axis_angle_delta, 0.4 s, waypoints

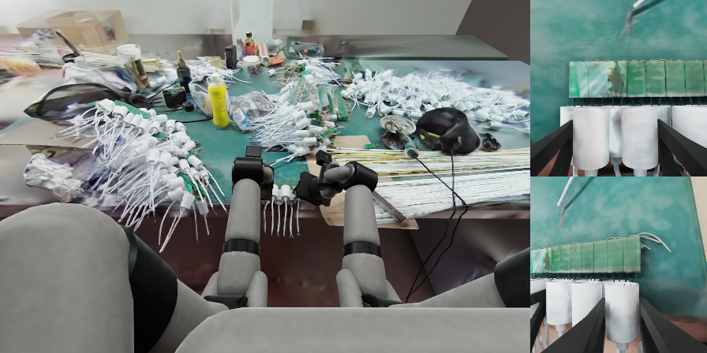R 573 -39 41, 51 41 -76, -4 -87 -49, 26. L 580 94 41, 54 -3 -84, -6 -100 0, 62. Base. Camera 64 60 623, 70 0 -71, 0 -100 0

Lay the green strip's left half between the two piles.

right position: -0.2 0.2 1.6; rotation: 0.31 0.78 0.55 0.7; gripper: 0.0
left position: -0.3 0.2 1.6; rotation: -0.51 0.74 0.43 1.3; gripper: 2.2
